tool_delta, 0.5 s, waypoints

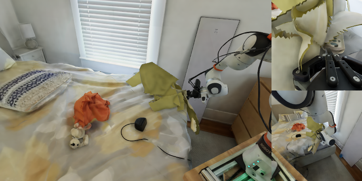R 392 693 972, -84 43 34, 41 8 91, 0. Camera 712, 2 56 83, 100 -4 0

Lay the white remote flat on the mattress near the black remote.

R510515528517497493501
